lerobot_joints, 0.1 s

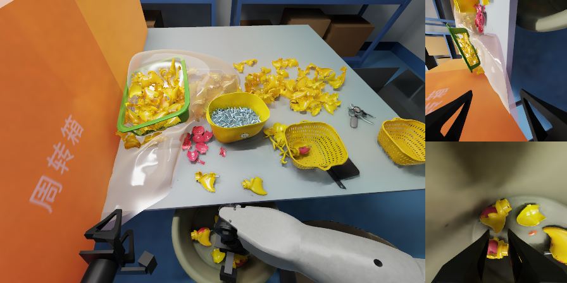R joints -46 -30 90 88 33 13 83, 391 -57 -146, -24 -18 -95, 20 95 -23, 35. L joints -31 -8 9 -125 -92 -11 25, 439 248 44, 92 -1 -38, -38 0 -92, 89. Camera 362 26 520, 57 -2 -82, -2 -100 1
{"right_j1.pos": -45.6, "right_j2.pos": -29.8, "right_j3.pos": 89.8, "right_j4.pos": 87.9, "right_j5.pos": 33.4, "right_j6.pos": 12.9, "right_j7.pos": 83.4, "right_grip.pos": 38, "left_j1.pos": -31.0, "left_j2.pos": -7.9, "left_j3.pos": 8.5, "left_j4.pos": -124.6, "left_j5.pos": -91.7, "left_j6.pos": -11.3, "left_j7.pos": 25.1, "left_grip.pos": 99}

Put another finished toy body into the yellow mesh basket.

{"right_j1.pos": -45.3, "right_j2.pos": -32.5, "right_j3.pos": 87.2, "right_j4.pos": 91.7, "right_j5.pos": 30.2, "right_j6.pos": 8.1, "right_j7.pos": 83.8, "right_grip.pos": 48, "left_j1.pos": -31.1, "left_j2.pos": -7.8, "left_j3.pos": 8.7, "left_j4.pos": -124.3, "left_j5.pos": -91.5, "left_j6.pos": -11.5, "left_j7.pos": 24.8, "left_grip.pos": 99}
